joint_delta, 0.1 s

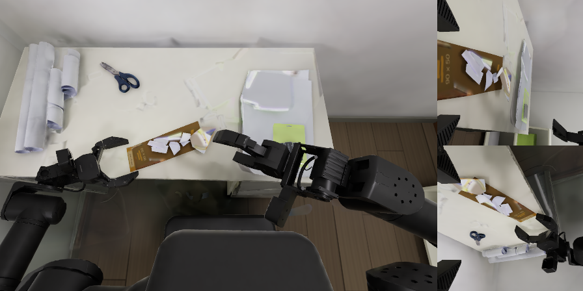R joints -11 -66 29 -151 30 0 44, 317 2 188, 38 77 -52, 20 48 86, 104. L joints 30 52 11 -96 38 -16 -63, 333 274 28, 39 -88 -29, -91 -40 -1, 108. Camera 147 9 724, 30 0 -95, 1 -100 0

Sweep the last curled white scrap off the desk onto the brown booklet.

R500500500500500500500504 L519507520485509508502500
